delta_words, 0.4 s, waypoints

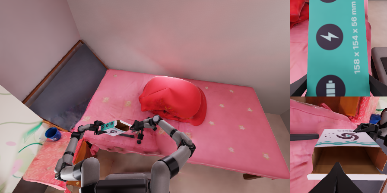R -96 1010 459, -82 56 -4, -56 -82 -10, 0. L -310 1070 484, 93 37 8, 5 7 -100, 57. Camera 1214, 2 79 62, 100 -2 0

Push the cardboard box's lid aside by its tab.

R left 34 down 28 away 9 tipright 1 L tipaway 0 close 4
